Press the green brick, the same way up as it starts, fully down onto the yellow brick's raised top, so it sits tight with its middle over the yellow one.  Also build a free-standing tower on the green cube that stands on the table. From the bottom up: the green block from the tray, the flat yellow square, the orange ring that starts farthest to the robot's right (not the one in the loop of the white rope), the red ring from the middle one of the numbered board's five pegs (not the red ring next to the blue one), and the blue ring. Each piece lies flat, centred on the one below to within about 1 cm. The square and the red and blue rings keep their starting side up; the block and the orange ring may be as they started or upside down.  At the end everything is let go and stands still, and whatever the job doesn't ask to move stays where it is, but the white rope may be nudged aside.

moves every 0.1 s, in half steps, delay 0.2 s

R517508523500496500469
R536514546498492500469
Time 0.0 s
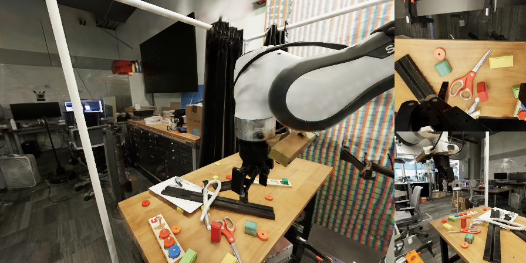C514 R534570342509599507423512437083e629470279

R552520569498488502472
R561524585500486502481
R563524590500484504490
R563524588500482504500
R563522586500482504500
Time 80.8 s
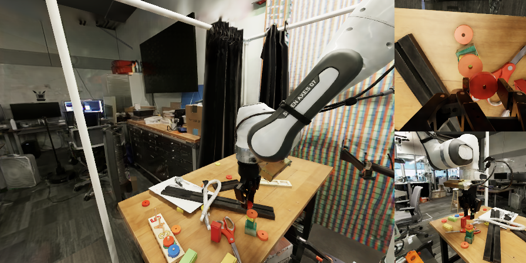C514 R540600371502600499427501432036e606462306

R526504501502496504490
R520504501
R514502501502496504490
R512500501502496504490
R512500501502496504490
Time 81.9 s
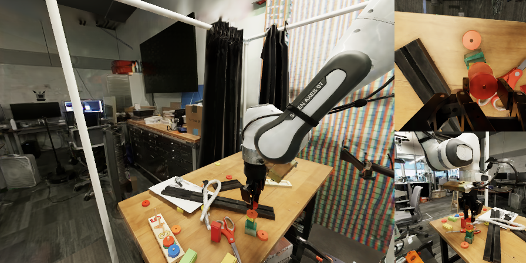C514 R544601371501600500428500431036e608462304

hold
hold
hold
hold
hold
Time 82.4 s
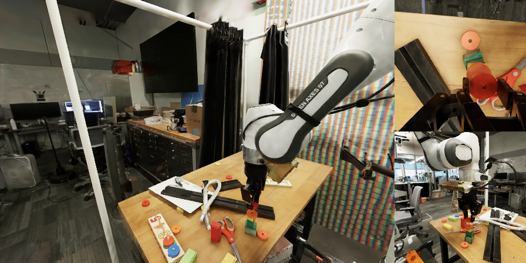C514 R544601371500600500428500431036e608462304

hold
R498512502
R498520502
R498526502
R498526502
R500526502
R498526502
R500522502
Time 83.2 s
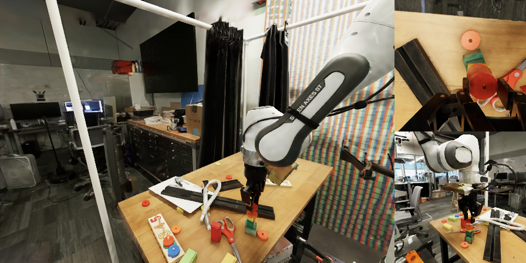C514 R544603371500600500428500431036e607462305

R500522500
R500520500
R500518500
R500516500
R500512500
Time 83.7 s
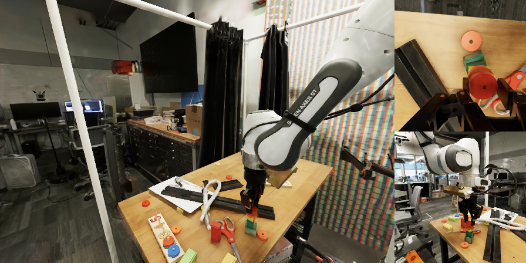C514 R544606371500600500428500431036e605462308

R500510500
R498508500
R498508500
R500506500
R500504500
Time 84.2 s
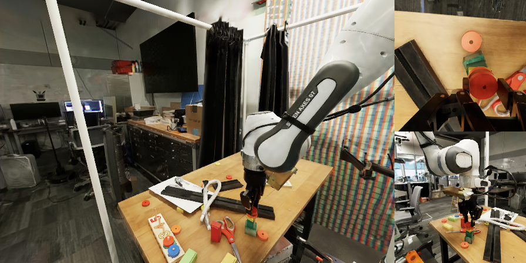C514 R544607371500600500428500431036e604462308

hold
hold
hold
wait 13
R500500500500500500521
R500500500500500500521
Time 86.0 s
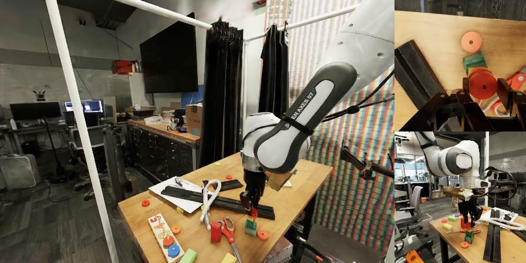C514 R544607371500600500428500431036e603462309

R500500500500500500521
R500500500500500500516
R500500500500500500507
hold
hold
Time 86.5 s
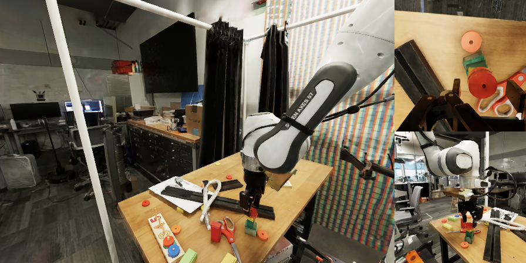C514 R544607371500600500428500431057e604462309

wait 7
R500492500
R500486500
R500468500
R502452498
R479442487
R455436478
R446444471
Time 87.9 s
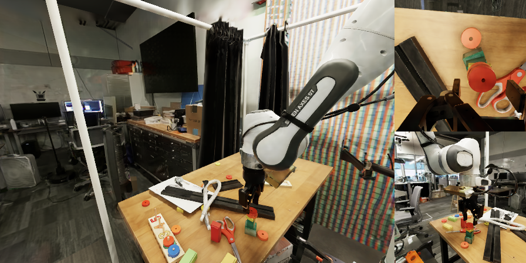C514 R543603372500600500428500431057e605462307

R430466464
R422486462
R418502459
R410514459494500498500
R406520461492502498500
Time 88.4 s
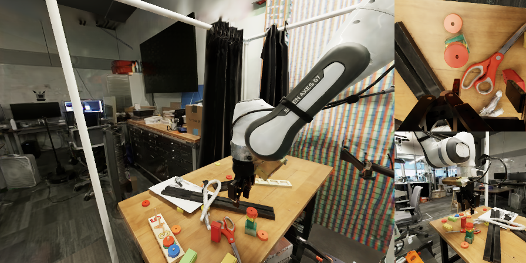C514 R532596369499600503428501431057e606462305

R404524463492502498500
R402524465492502498500
R400524464494502498500
R400524466
R400524466
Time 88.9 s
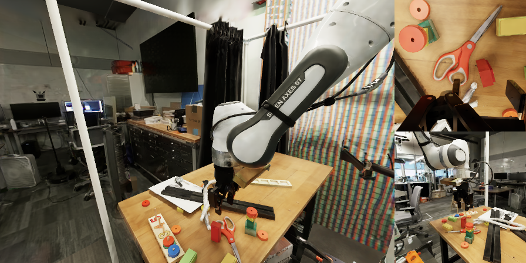C514 R514598362499600502428501431057e596463310

R400524468
R403524471
R403526471
R403528471
R409528471
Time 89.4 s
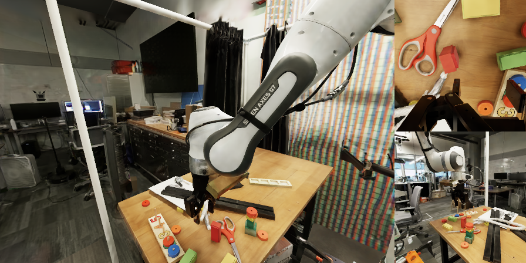C514 R497601356499600501427500431057e585466317

R431522478
R443524481
R455524483
R461522484
R465520482
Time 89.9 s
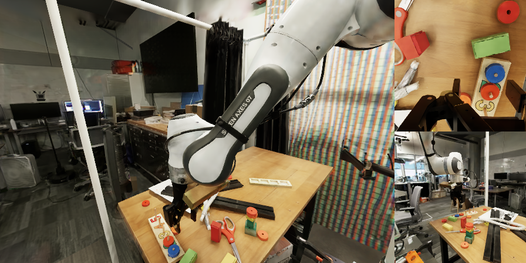C514 R484605353498600501427499431057e576470322

R469518484
R473514486
R477512487
R481512487
R481512487
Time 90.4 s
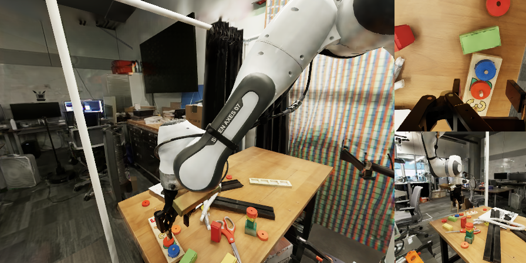C514 R479608351499600501427499432057e571472324

R483510487
R487508489
R492504492
R496502492
R498500492
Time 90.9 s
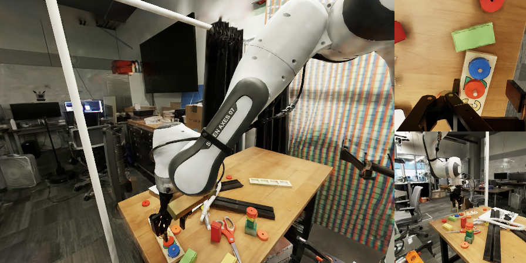C514 R476610350499600500427499432057e569474325

R500500492
R500500494
R500500494
hold
hold
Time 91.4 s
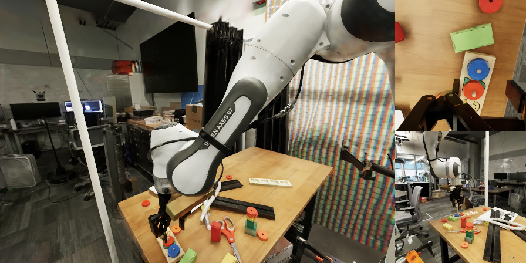C514 R476610350500600500427500431057e568474325

hold
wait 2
R498524502
R496544502
R494548504
R490552503
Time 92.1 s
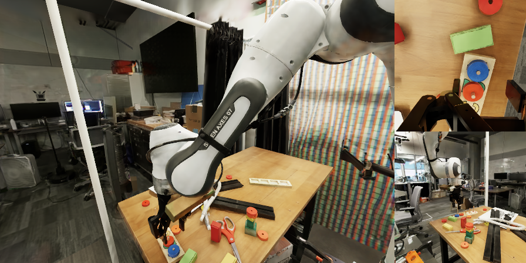C514 R476611349501600500428501431057e567474325

R488548505
R488542507500500506500
R490536507502500506500
R490526507502500506500
R490522507502500506500
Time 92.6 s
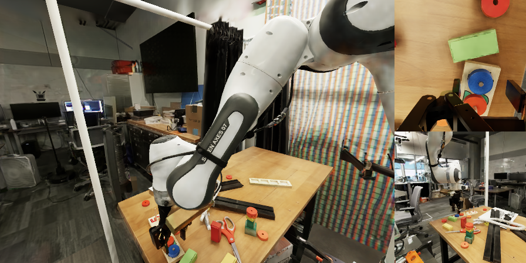C514 R477620349503600499428501431057e563478328

R490520507502500506500
R492520508502500506500
R492520508502500506500
R492518506
R492512506
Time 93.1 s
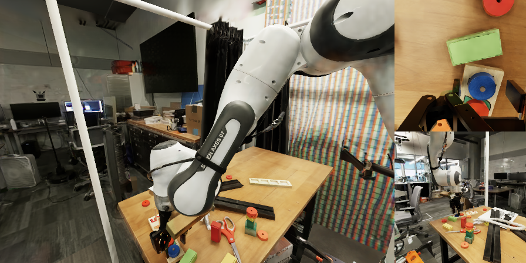C514 R477623349503600499428501431057e561480329

R492508508504500506500
R492504508504500506500
R492502508
R492502506
R492502506
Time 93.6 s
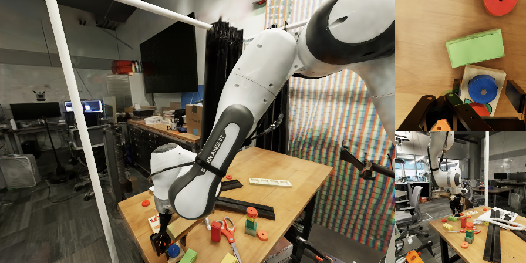C514 R477625349502600499428501431057e560481330

R496502506
hold
hold
R504500498
R504500498
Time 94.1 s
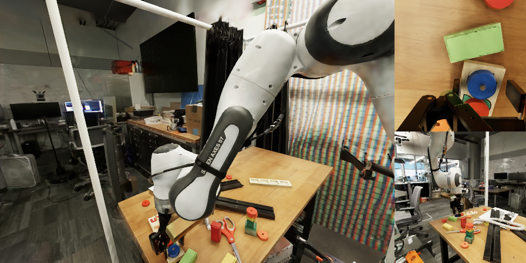C514 R475625350500600500428500431057e560481330

R504500498
R506500498
R504498498
R504498498
hold
hold
R502496500
R502496500
R502496500
R502496500
R502496500
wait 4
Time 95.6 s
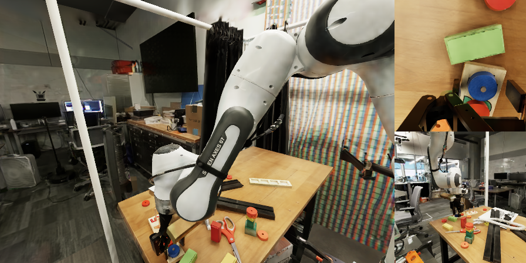C514 R475625350500600500428500431057e560481329

hold
hold
R500500500498500498460
R500500500498500500460
R500500500498500500460
R502500500498500500460
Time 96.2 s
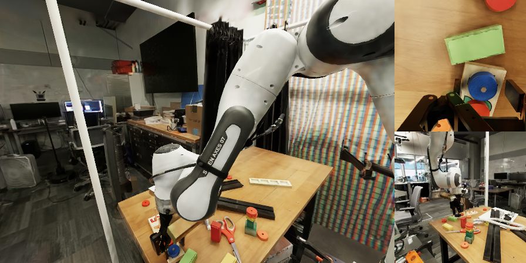C514 R476625350500600500428500431046e560481329

R506500498498500500463
R508500496498500498464
R510498495498500500464
R510494495
R510490495
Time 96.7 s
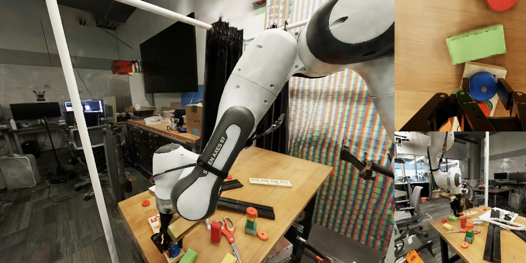C514 R476625350500600500428500431036e560480329

R508484494
R504478494
R504474492
R504466492
R507462490
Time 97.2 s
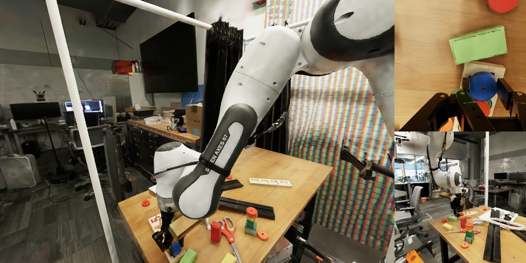C514 R477623350499600501427500431036e562479329

R526430497496510496490
R546402503496520496490
R569404512498526498490
R587418515498528498490
R601438516498528498490
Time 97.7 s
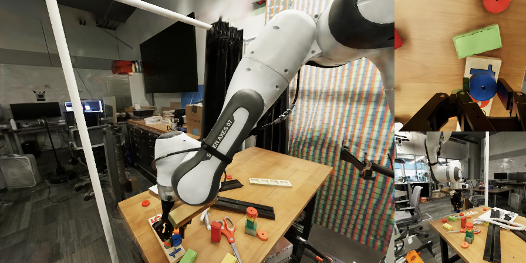C514 R479612352499600500423500437036e569474325

R605458514498528498490
R607468516498528498490
R605474518498526498490
R576480510498520500490
R574478510498520500490
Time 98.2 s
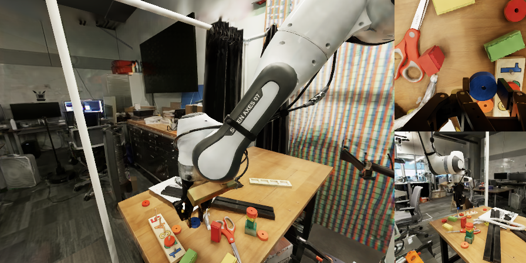C514 R495604357500600501414500449036e581467319

R575478512498522500490
R585476517496524500490
R565480514498520500490
R569478514498520500490
R575476514498520500490
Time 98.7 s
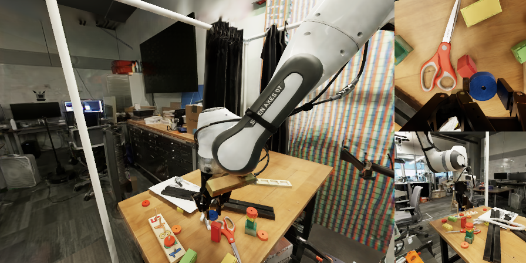C514 R509601361500600501408501460036e591464314

R587474517496524500490
R567478512496518500490
R569478512498520502490
R573480512498520502490
R579482514496522500490
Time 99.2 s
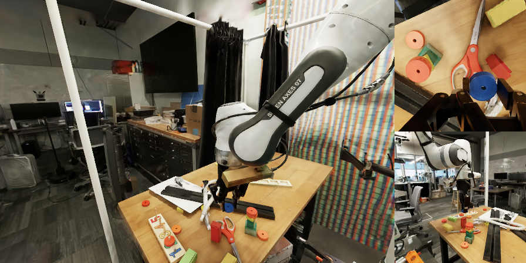C514 R522598365500600501404501471036e599462309

R565484512496518500490
R555490511496518500490
R546498507498516502490
R542504506498514502490
R536506506498512502490
